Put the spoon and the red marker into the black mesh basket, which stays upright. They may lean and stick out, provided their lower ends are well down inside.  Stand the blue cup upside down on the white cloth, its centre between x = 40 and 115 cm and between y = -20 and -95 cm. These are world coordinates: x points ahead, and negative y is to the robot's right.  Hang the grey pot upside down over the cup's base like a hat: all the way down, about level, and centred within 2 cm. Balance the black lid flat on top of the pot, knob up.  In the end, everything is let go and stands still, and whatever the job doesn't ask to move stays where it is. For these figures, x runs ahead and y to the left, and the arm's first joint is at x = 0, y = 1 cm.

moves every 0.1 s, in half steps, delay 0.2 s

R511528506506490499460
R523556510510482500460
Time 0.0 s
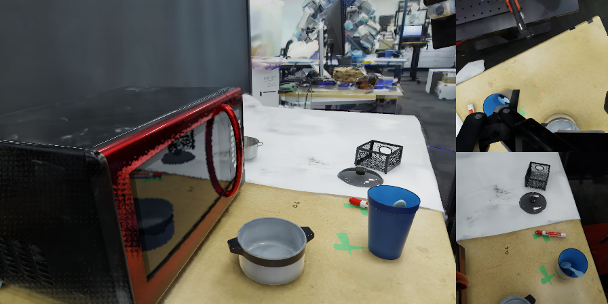C520 R552504325517598486419506442088e646395297

R528574513514476498460
R534586518518470499460
R533588524521466497464
R527576523518468499473
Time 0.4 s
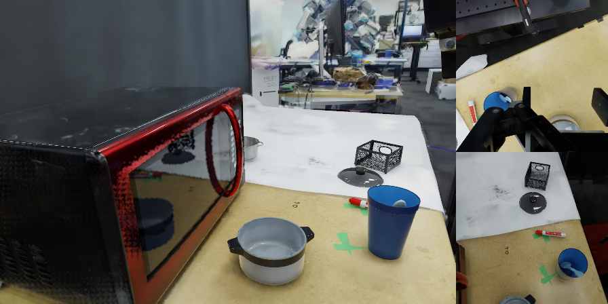C520 R555511326518598491423509437063e646395297

R524576528518466499482
R523578532520464499491
R517564529516468499500
R516568535519466497500
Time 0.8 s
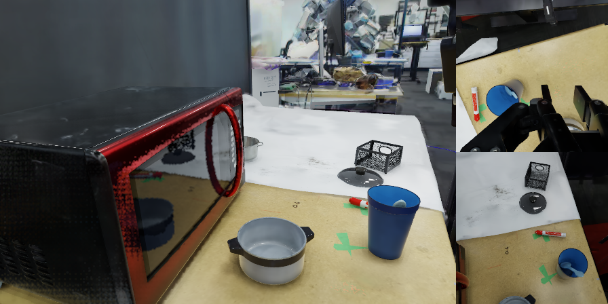C520 R559523329520598503433516428031e644395298

R513570543521462497500
R508552536514472498500
R505556541516472499500
R502556549518470499500
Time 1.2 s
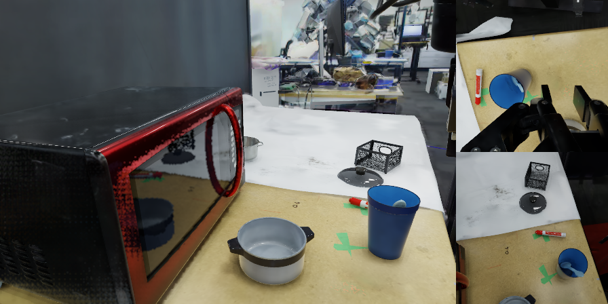C520 R562533334519597516447524419031e639395300

R499544542516476499500
R497546540514476498500
R493540539514478500500
R491538541514478500500
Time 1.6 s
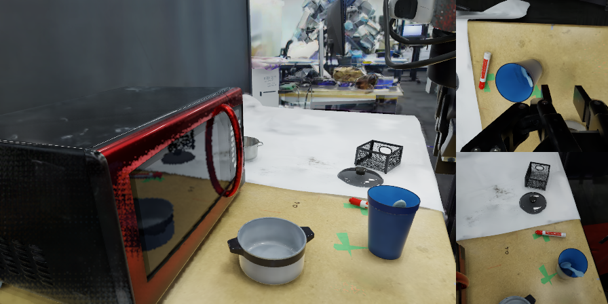C520 R563540340517595527460532414031e634395304

R493530529510484502500
R492526525508486501500
R490520523508488501500
R488518524508490501500
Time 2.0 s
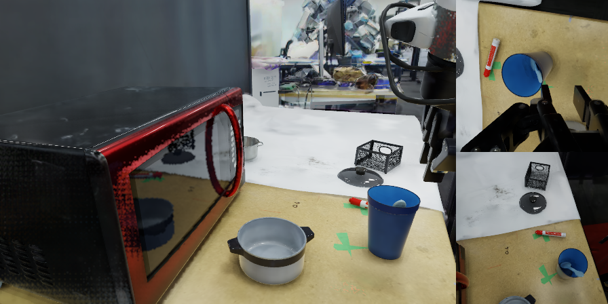C520 R563545345515593535470538412031e629396308

R488516522508490501500
R486514522506492503500
R486514522506492503500
R486514524506492503500
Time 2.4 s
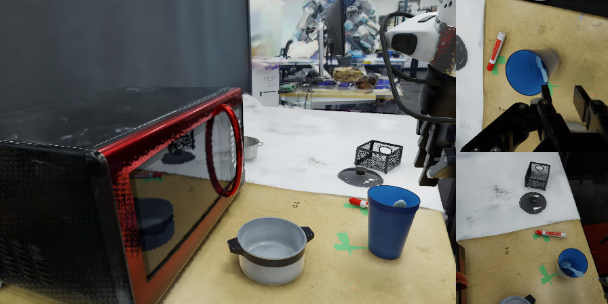C520 R563548348513591539476541412031e626397311

R486512522506494503500
R487510516
R488506512
R488504510
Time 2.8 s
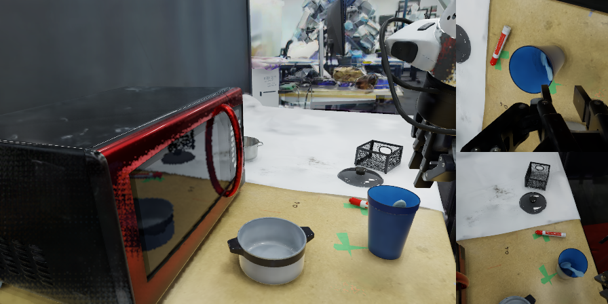C520 R562549350511590543480544413031e625397313

R488502510
R490502511
R492502509
R495502505
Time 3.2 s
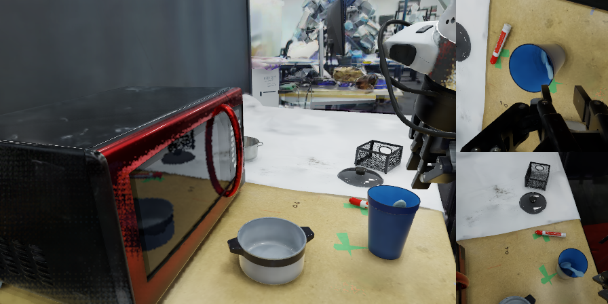C520 R562550350511590543480544413031e624398314

R498502502
hold
hold
hold
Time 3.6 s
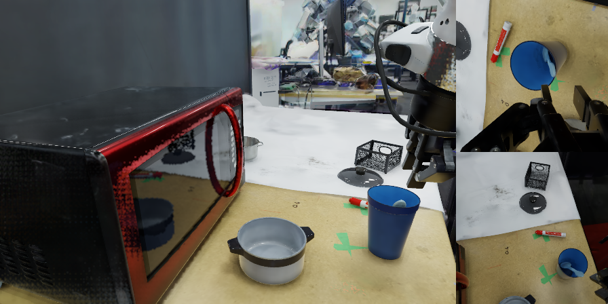C520 R561550351510590543479544413031e623398315

hold
R504524513500502500500
R506544523
R510558528498506500500
R507552521496506497500
R501550516496506497500
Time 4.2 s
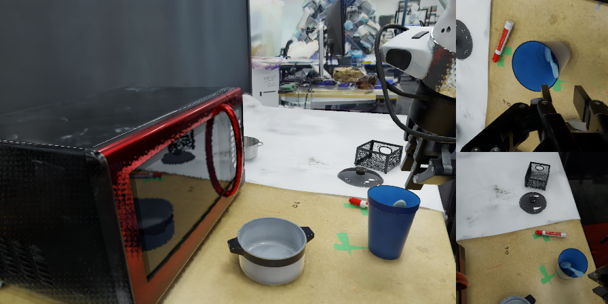C520 R562552353509589544479545413031e621399317

R498542514
R498536514
R500532512
R500526512
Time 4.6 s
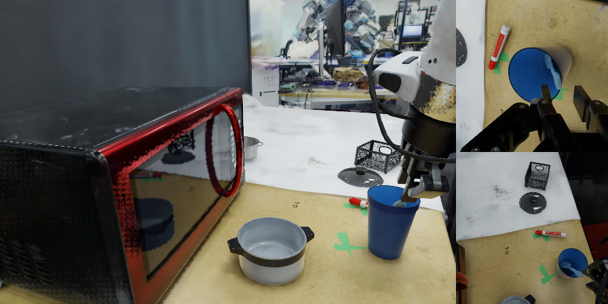C520 R563559356511590543477544413031e616402324

R500524510
R498520510
R499520508
R499518508
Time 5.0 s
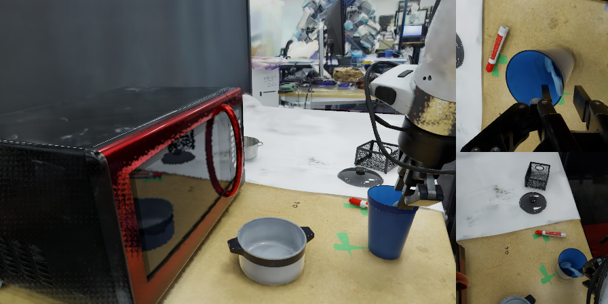C520 R563563358512590543477544413031e613404328

R499514506
R499508504
R498504502
hold
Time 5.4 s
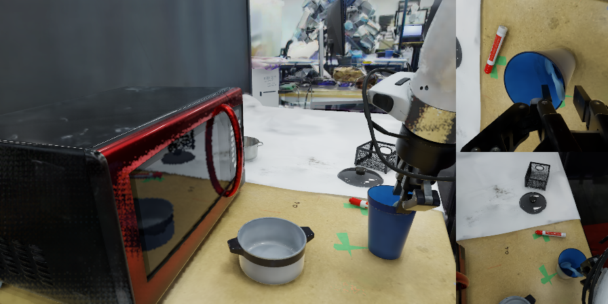C520 R563566359512590543477544413031e611406331

hold
hold
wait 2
R500500500500500500468
R500500500500500500468
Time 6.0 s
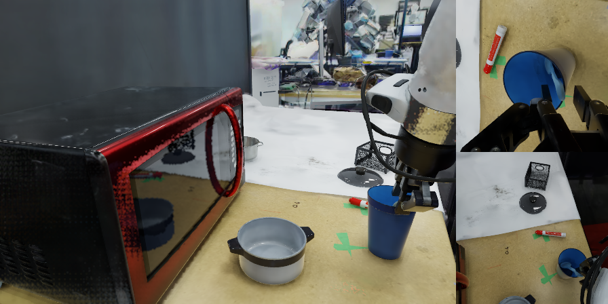C520 R563566359512590542476544413031e611406331

R500500500500500500471
R500500500500500500480
R500500500500500500489
hold
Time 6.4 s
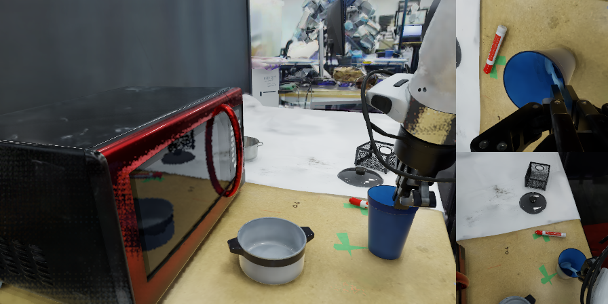C520 R563566359512590542476544413007e611406331

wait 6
R498470488
R494440475
R496402465504500503497
R500370462508498503497
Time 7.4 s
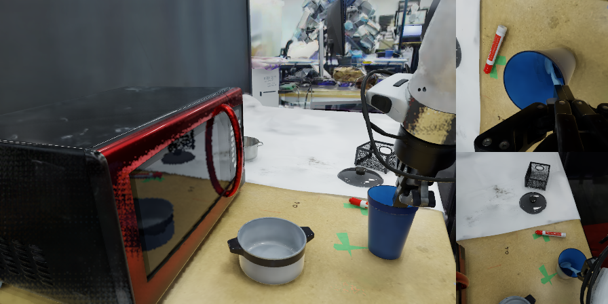C520 R563565359512590542476544413003e612405330

R512350465514496502496
R525340474518496503497
R547358508524502502497
R566378541528510503497
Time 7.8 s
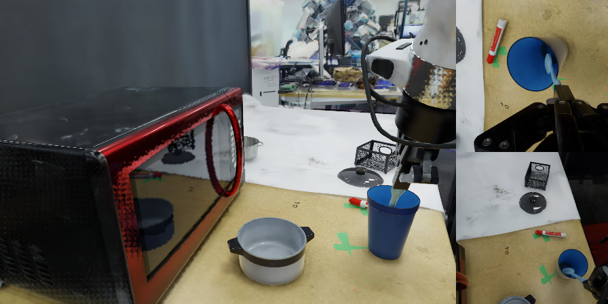C520 R558552353509590542473543414003e620400319

R578422570526516500497
R582458583520522499497
R578486592518526501497
R562498575514520500497
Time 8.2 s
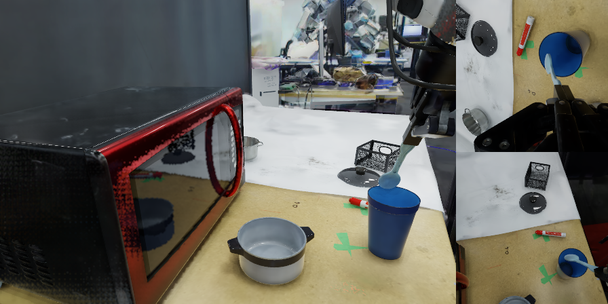C520 R563537358508585552468551420003e634395305

R557504574514520500497
R553506574514522500497
R555510584514524500496
R545510568512520500497
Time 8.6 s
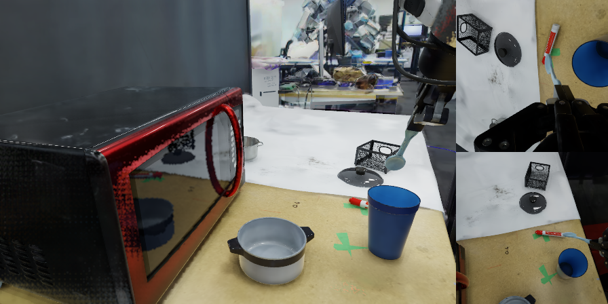C520 R570536370511582557459556428003e635395305

R540510574512522500496
R539512580512522500497
R541512592514526500497
R534512575512520500497
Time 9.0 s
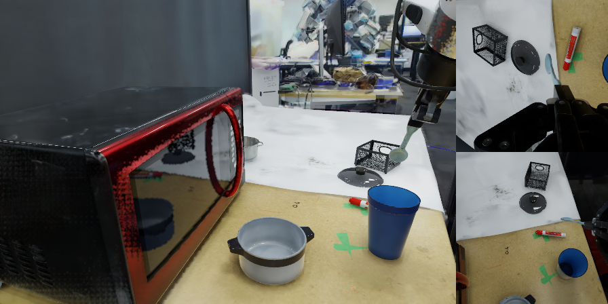C520 R577537380515578560451559436003e633395309

R532514578512522500497
R529516582512524500496
R531518592514526500497
R526516575510520500497
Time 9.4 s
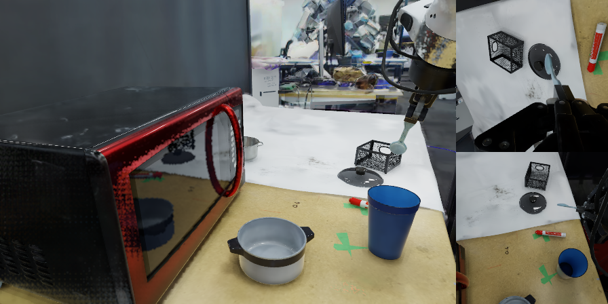C520 R581538391520575563444561445003e631396316

R523520579510522500497
R523520583512524500497
R523520593514526500497
R518520576510522500497
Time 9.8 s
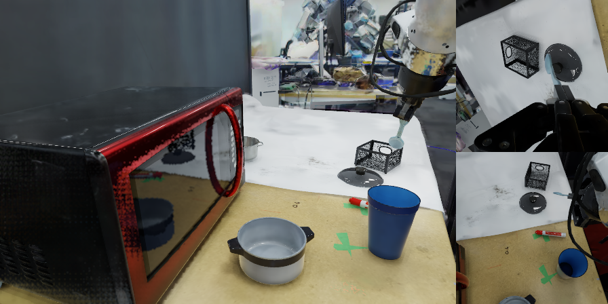C520 R585540402526572564437563455003e627398324

R517524580510522500497
R516524584510524500497
R517524594512526500497
R512522577510522500497
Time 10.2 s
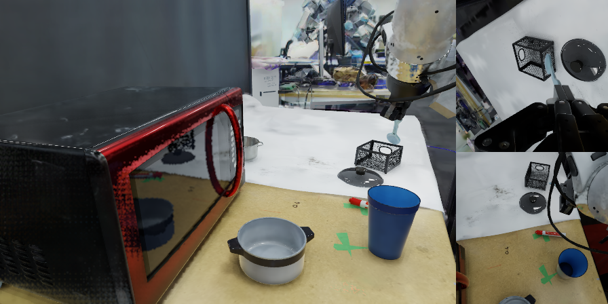C520 R588542414532569565432564466003e624402333

R509526581510522500497
R509526583510524500497
R507528592512528502497
R506524576508522501497
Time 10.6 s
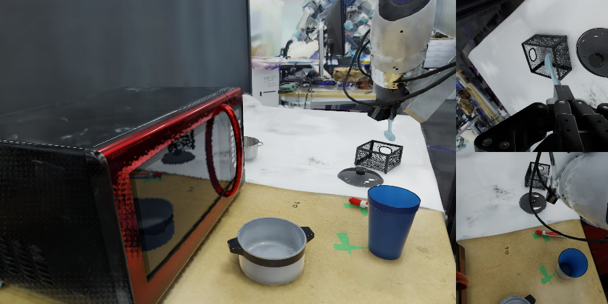C520 R590545425538566565427565477003e621406341

R505526578508524501497
R507528580508526499496
R508526584510530500497
R507526570506526501497
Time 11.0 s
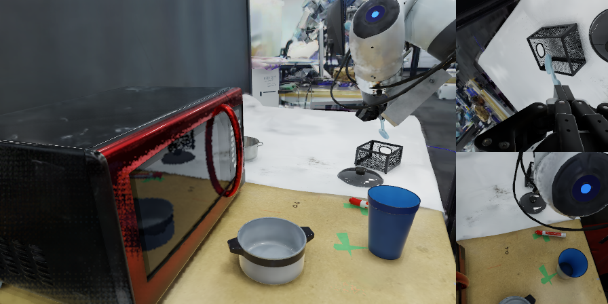C520 R590548437544563564424564488003e617412349

R504526560504526501497
R504524551504524501497
R505520543502522500497
R504516537502520500497
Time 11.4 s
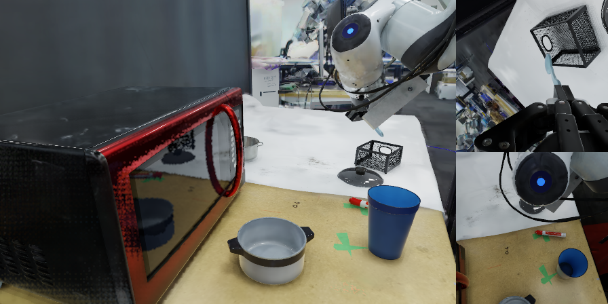C520 R591551449549560563423564499003e614419356

R505514529500518500497
R504510523500516500497
R505510517500514500497
R506508513498514500497
